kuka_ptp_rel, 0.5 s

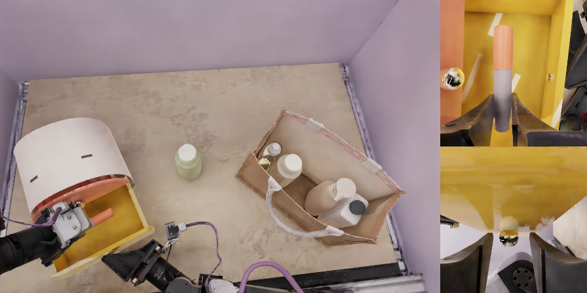R joints 80 123 49 75 26 92, 132 213 137, 58 81 2, -3 4 -100, 46. L joints 16 56 59 -75 39 70, 191 277 194, 40 -54 -74, -85 -53 -7, 19. Camera 139 2 852, 35 -6 -93, -2 -100 5

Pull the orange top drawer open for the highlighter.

R: PTP_REL {A1 2.43, A2 -15.25, A3 -2.78, A4 -16.26, A5 0.66, A6 -5.10}
R: GRIP(46.4)
L: PTP_REL {A1 -0.65, A2 0.23, A3 13.36, A4 -0.82, A5 -3.42, A6 -24.51}
L: GRIP(0.0)
